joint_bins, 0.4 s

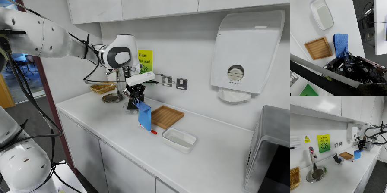R joints 7 -15 -8 -124 -2 116 -73, 505 -19 216, 11 -2 -99, -95 30 -11, 9. Camera 28 -549 569, 66 64 -41, 69 -72 -2

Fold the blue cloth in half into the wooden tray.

128 128 128 128 128 128 128 0
